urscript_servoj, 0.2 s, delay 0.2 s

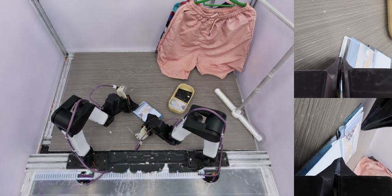R joints 63 104 25 45 19 -79, 243 -10 15, 63 57 -53, 39 36 85, 0. L joints -29 102 26 49 14 -30, 311 62 23, 64 -64 -43, -37 -74 55, 0. Camera -175 -11 949, 50 1 -87, -1 -100 -2
servoj([1.1047, 1.8203, 0.4375, 0.7879, 0.3278, -1.3739]) # right
rq_move(255) # right
servoj([-0.5053, 1.7777, 0.4581, 0.8582, 0.2440, -0.5262]) # left
rq_move(255) # left

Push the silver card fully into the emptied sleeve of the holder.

servoj([-0.5056, 1.7978, 0.4550, 0.8996, 0.2472, -0.5283]) # left
